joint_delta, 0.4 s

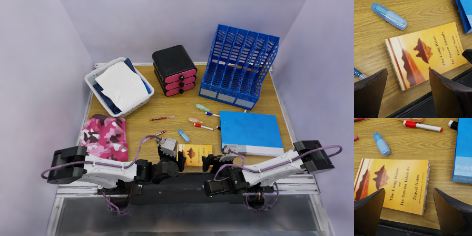R joints 100 64 24 -42 69 97, 113 -121 78, 91 22 -36, 14 -96 -24, 75. L joints -87 66 22 5 -47 -50, 121 34 76, 75 -49 -44, -40 -87 28, 65. Camera -164 42 953, 48 -1 -87, -1 -100 0

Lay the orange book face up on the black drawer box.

R499618434684497499499 L499635446680501496499
